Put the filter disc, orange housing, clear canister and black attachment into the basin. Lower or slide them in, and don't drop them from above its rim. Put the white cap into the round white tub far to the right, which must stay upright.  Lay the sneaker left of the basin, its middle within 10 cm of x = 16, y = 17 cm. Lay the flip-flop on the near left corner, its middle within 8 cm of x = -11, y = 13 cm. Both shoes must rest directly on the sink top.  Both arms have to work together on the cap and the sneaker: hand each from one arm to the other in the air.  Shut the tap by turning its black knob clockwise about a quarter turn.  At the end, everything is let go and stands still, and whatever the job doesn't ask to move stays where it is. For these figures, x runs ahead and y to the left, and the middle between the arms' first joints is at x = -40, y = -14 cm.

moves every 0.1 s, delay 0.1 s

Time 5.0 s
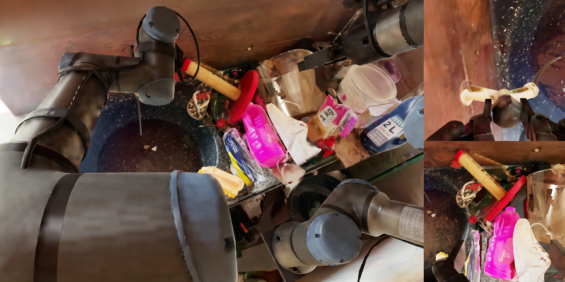C559 R579598365478588543590501544087 L469662391472592529528537411031

L501499499494518505500
L501500500498508502500
L500500499499504502500
L500500499499502501513
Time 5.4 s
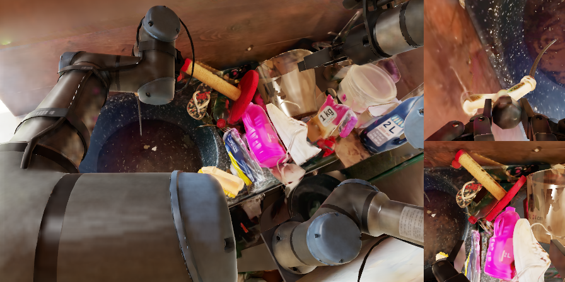C559 R579598365478588543590501544087 L469662391472592529505531405031

L500500499499501500513
L500500499500501500513
hold
hold
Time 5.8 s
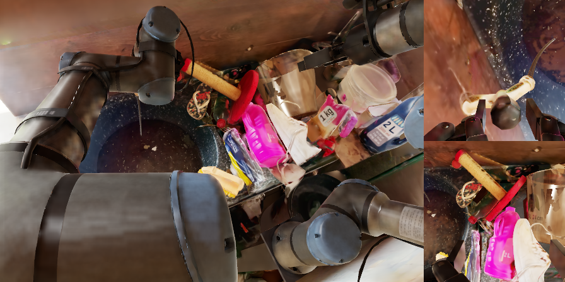C559 R579598365478588543590501544087 L469662390472592529504531405044

hold
hold
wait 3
L501496500
L502492498
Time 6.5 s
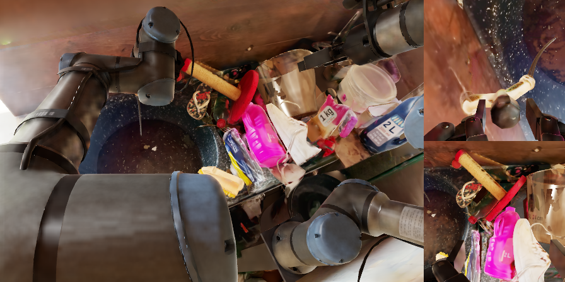C559 R579598365478588543590501544087 L469662390472592529504531405044

L503489497500500500540
L503489497499500500540
L503489499499500500540
L502489500500500500530
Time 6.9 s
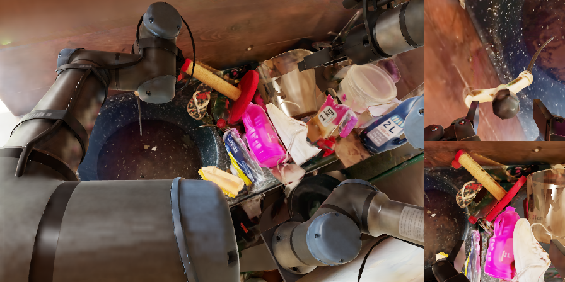C559 R579598365478588543590501544087 L469658390472592528504531405072

L502493500500500500517
L501498500
hold
L501502500
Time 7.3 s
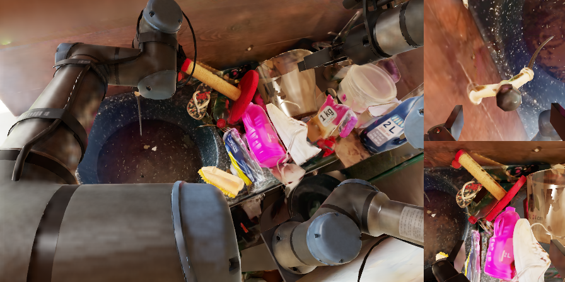C559 R579598365478588543590501544087 L469655390472592528504531405088

L501502500
L501502500
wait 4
L497502499
L488507496496503500500
L474515492492507499500
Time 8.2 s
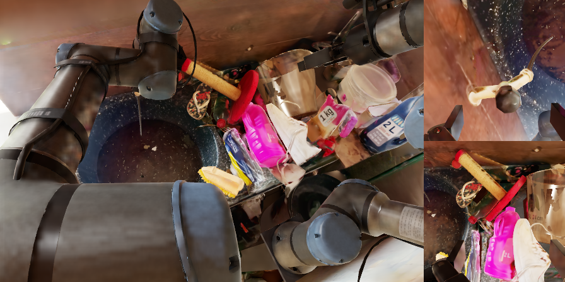C559 R579598365478588543590501544087 L469657389472592528504530405088

L460523486488511498500
L451528482487514496500
L446532476485516495500
L445532473485517493500
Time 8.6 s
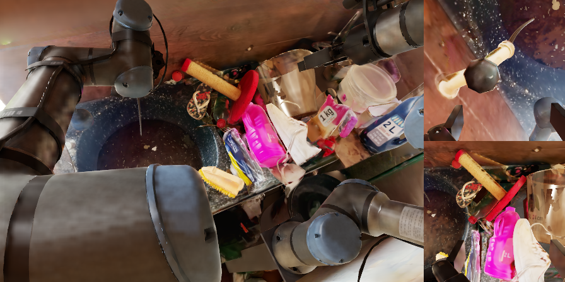C559 R579598365478588543590501544087 L455664385478596518491517402088

L446531471486517492500
L450529470488517490500
L456526471490516490500
L464521473493513491500
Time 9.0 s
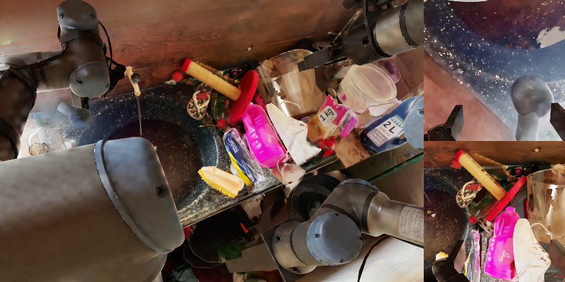C559 R579598365478588543590501544087 L435676373493600504468502405088

L472516478495510493500
L482510486497506495500
L492505493498503497500
L498501498
